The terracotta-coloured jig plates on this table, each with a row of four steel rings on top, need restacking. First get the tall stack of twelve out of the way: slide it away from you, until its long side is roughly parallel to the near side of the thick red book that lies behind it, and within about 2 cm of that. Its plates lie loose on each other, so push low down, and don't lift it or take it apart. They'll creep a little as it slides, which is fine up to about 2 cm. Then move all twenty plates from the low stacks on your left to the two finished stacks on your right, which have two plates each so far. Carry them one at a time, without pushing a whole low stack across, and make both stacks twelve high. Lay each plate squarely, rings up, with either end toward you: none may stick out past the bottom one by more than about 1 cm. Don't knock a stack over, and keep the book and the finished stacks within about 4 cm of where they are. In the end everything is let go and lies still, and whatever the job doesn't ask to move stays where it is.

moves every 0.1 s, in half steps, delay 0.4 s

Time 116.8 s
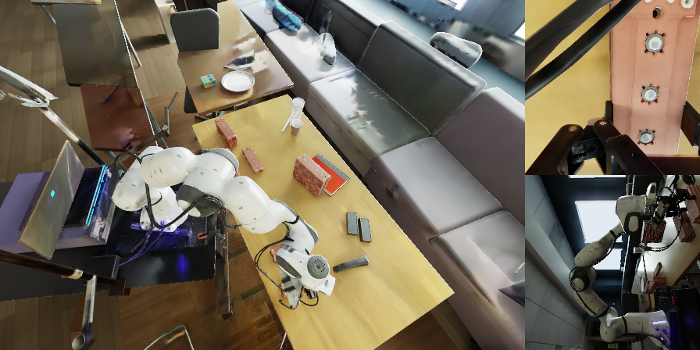C557 R545778287502600499471501596061e461643336

R496496497
hold
R500498504
R500498504
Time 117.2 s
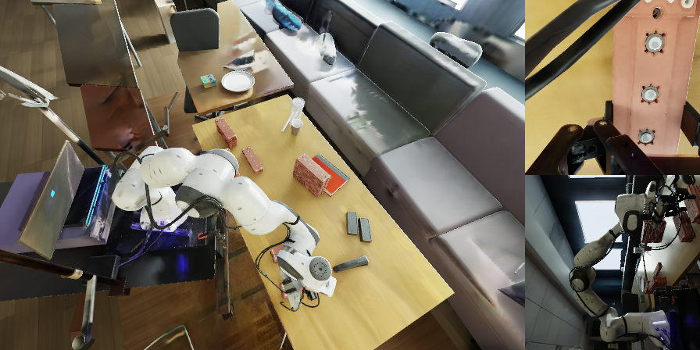C557 R544777285500600500469500595061e461643335

hold
hold
hold
R498508501
